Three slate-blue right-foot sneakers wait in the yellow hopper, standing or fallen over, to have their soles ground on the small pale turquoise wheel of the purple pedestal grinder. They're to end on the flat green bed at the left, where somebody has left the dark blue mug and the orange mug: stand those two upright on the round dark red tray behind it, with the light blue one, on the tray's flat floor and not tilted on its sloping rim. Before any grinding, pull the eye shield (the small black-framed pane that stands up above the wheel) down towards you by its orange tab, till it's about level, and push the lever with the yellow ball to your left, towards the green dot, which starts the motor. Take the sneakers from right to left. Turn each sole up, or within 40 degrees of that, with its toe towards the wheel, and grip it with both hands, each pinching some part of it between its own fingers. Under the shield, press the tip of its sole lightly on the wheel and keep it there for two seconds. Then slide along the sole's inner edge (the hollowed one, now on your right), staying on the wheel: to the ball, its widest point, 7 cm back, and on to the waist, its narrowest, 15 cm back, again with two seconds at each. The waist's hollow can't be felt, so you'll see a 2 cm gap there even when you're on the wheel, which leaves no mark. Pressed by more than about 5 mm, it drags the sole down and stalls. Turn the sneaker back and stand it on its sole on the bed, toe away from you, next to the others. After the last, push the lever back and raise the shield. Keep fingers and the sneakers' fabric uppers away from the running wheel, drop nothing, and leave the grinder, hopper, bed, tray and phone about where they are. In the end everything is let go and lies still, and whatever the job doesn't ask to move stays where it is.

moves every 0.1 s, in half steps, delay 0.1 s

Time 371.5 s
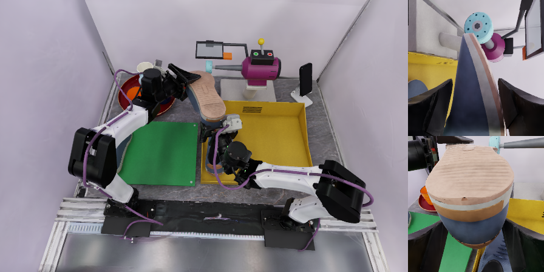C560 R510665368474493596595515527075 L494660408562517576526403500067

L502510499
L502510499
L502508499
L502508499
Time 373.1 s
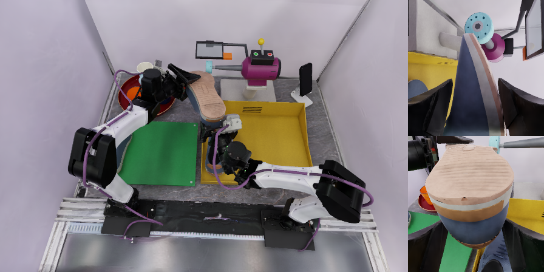C560 R510665368474493596595515527075 L494660408562517576526403501066

R500500504 L502506503
R500500504 L502506503
R500500504 L502506503
R500500504 L502504503
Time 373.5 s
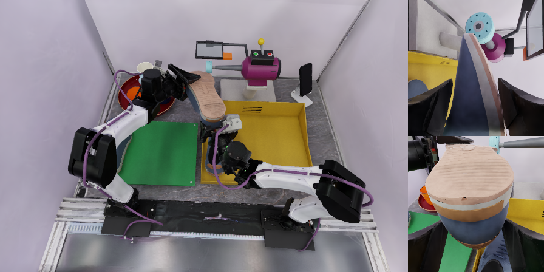C560 R510665368474493596595515527075 L494660408562518576526403501066

R500500504
hold
hold
L500494500
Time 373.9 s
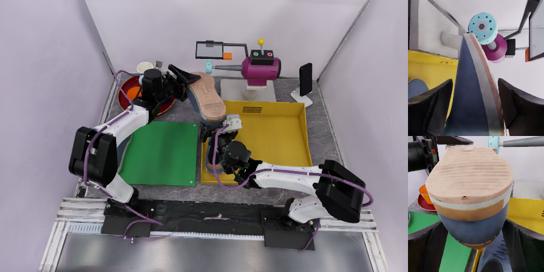C560 R510666368474494596595515526075 L494661408562519576525403503066

L500494500
L500494500
L500494500
L500494500
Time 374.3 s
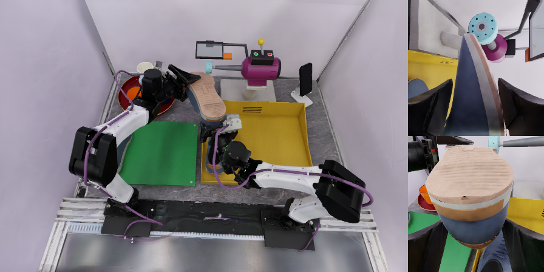C560 R510666368474494596595515526075 L494661408562519576525403503066

L500494500
R499496503 L500494500
L500494500
L500494500
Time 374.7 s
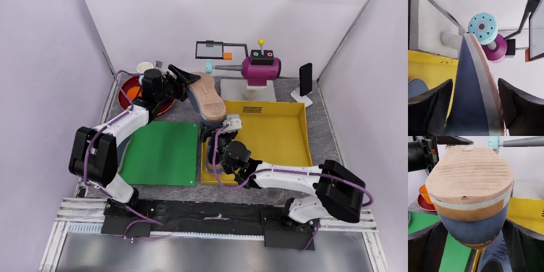C560 R510666368474494596595515526075 L494661408562519576525403503066

L500494500
L500494500
L500494500
L500494500
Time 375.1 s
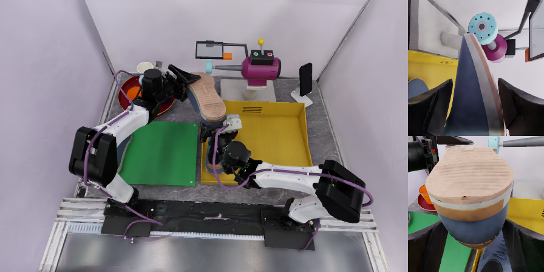C560 R510666368474494596595515526075 L494661408562519576525403503066

R498496504 L499494503
R499498505 L500494504
R499498505 L500494504
R499496505 L499494503
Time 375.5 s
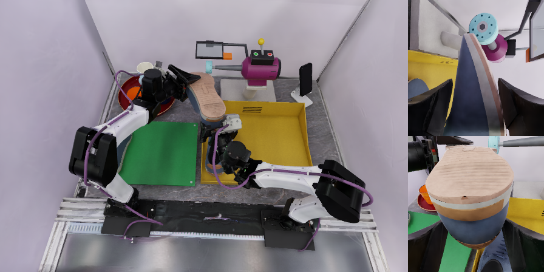C560 R510666368474494596595515526075 L494662408562519576525403503066

R498494504 L499492503
R498494504 L499490503
R499494503 L501490502
R499494503 L500490500505502501490
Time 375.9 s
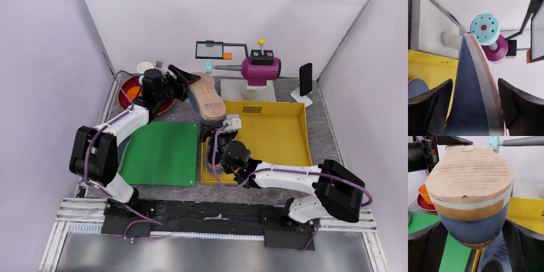C560 R510666368475494597595515526075 L494662408562519576525403504066

R499496503 L500490500505502501490
R499496503 L500490500505502501490
R499494503 L500490500
R499494503 L500490500505502501490
